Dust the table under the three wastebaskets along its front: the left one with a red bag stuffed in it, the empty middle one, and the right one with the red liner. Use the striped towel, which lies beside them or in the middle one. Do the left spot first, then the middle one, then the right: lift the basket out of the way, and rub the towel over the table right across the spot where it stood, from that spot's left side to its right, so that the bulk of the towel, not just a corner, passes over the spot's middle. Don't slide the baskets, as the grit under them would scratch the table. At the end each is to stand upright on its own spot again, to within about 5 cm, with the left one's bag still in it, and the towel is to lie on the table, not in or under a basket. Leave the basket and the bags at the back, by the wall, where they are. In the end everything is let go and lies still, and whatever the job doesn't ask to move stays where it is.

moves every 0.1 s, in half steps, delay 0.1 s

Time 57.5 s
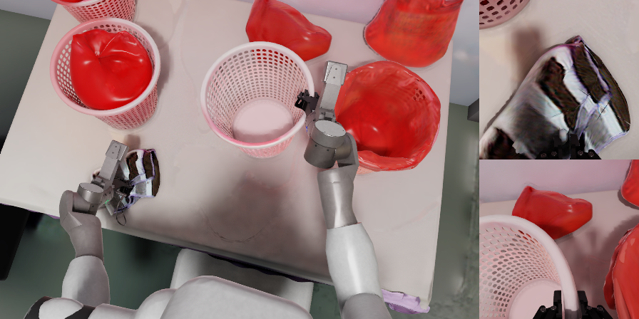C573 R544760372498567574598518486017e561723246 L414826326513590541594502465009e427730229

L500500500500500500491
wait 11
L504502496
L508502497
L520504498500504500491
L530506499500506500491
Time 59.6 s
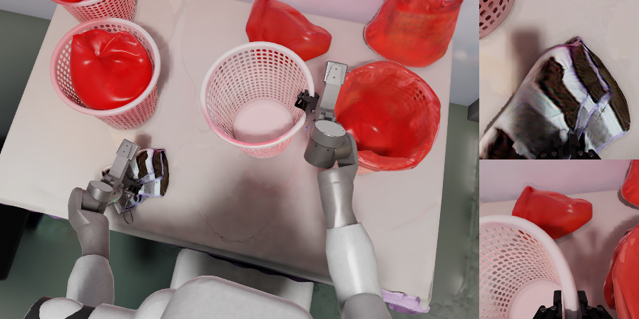C573 R544760372498567574598518486017e561723246 L421826328515590540591503459009e428730229

L538508495498508498491e494498499
L537508493498508498491
L535508491498508498491
L537508491498508498491
L539508490498508498491
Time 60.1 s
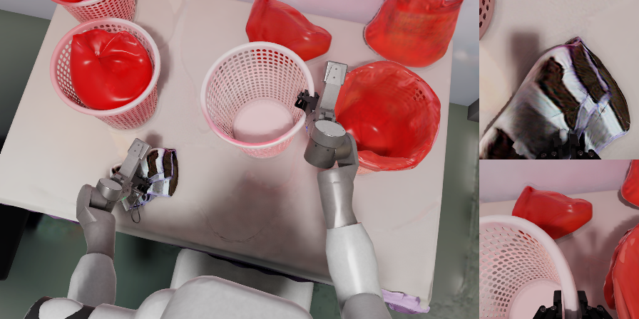C573 R544760372498567574598518486017e561723246 L429826329518590539588503453009e428730230

L543508492498510498491
L543508492498510498491
L543508492498508498491
L539508490498508498491
L539508490496508498491e494500503
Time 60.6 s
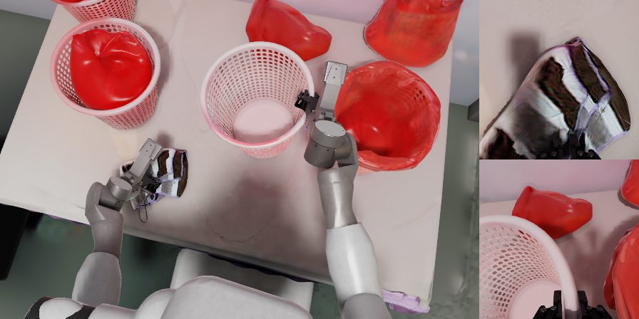C573 R544760372498567574598518486017e561723246 L435826329520590539586503448009e429730230

L539508490496508498491e494500505
L537508491498510498491
L535508491498508498491
L537508491498508498491
L541508492496508498491
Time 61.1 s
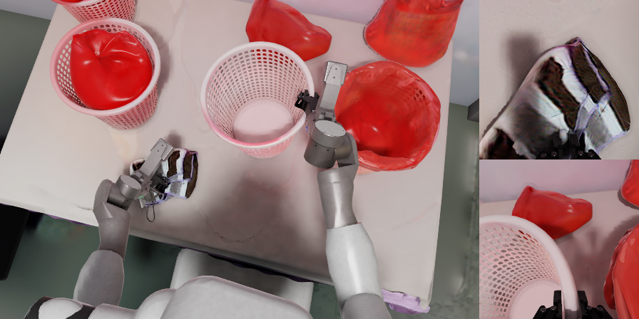C573 R544760372498567574598518486017e561723246 L443826330523590537582503443009e429730231

L541510492496508498491
L535508491498508498491
L535508487498508498491
L537510485496508498491
L541508484496508498491e494500505
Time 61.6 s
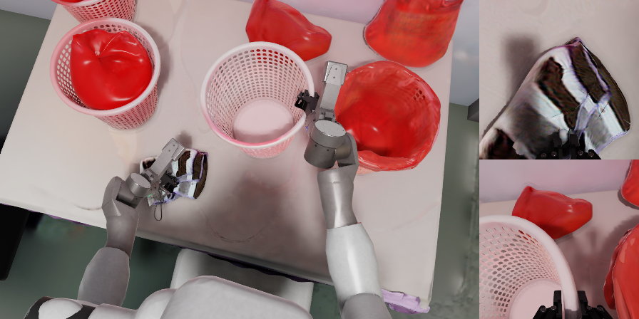C573 R544760372498567574598518486017e561723246 L450826330525590536579503438009e430730233

L541510484496510498491e494498503
L535510483498510500491
L537508483498508500491
L539508482496508498491
L533508483496508498491
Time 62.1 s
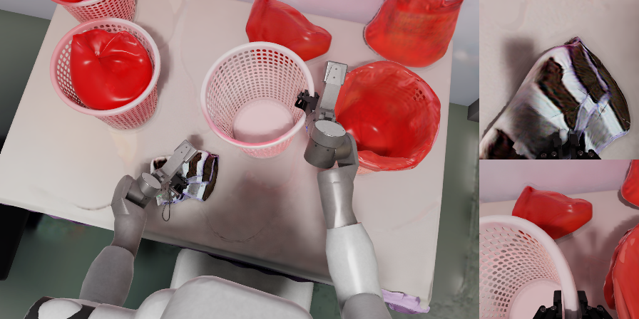C573 R544760372498567574598518486017e561723246 L459826330528590534574502433009e431731234

L529508483496508498491
L533510483498508498491
L536510481498508498491
L538510480496508500491e496500504
L538508479496510500491e494500505
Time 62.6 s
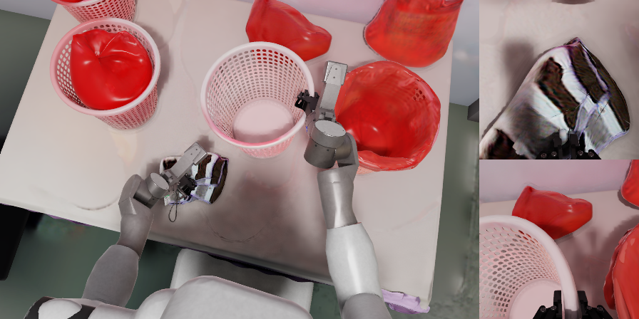C573 R544760372498567574598518486017e561723246 L464826329530590532571502429009e431731235

L536508479496510500491
L532508481498508500491
L528508481498508498491
L528508481496508498491
L529510483496508500491
